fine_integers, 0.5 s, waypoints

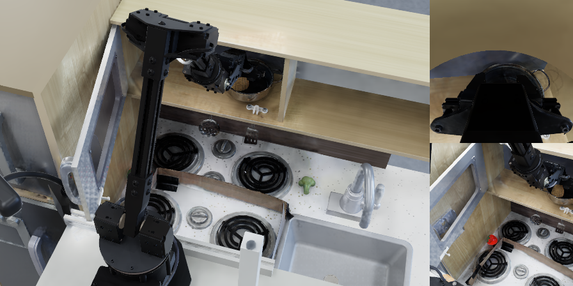R 430 -42 296, 83 -10 -55, -10 -99 2, 33. Camera -365 -214 1084, 60 17 -78, 27 -96 0
43047,-4201,29570,27060,-1251,14537,3341

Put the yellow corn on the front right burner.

43256,-5313,26747,28087,-1527,12284,3252
